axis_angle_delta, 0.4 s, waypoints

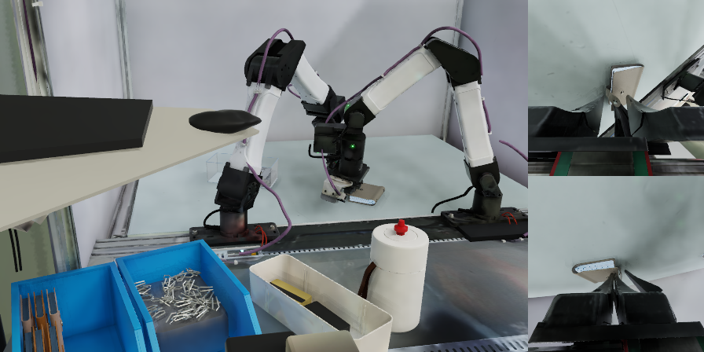R 183 -31 32, 31 -7 -95, 60 78 14, 0. L 225 -43 38, -7 -52 -85, -42 -76 49, 42. Camera -1033 393 534, 93 -14 -35, -15 -99 0

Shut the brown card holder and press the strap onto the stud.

right position: -0.5 0.0 -1.2; rotation: -0.31 0.93 0.20 2.5
left position: -0.4 -0.7 -0.1; rotation: 0.86 -0.50 0.12 0.2; gripper: 4.2
